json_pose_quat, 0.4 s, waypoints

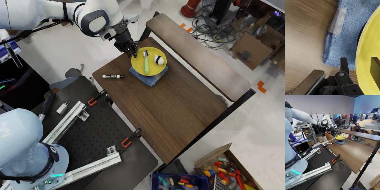R 573 200 84, 17 -30 -94, 47 -81 34, 32. Camera 245 -275 821, 27 33 -91, 77 -64 0
{"arm": {"position": [0.573, 0.200, 0.084], "rotation": [0.169, 0.952, 0.253, 0.044], "gripper": 0.032}}

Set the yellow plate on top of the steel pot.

{"arm": {"position": [0.569, 0.207, 0.113], "rotation": [0.169, 0.952, 0.251, 0.044]}}
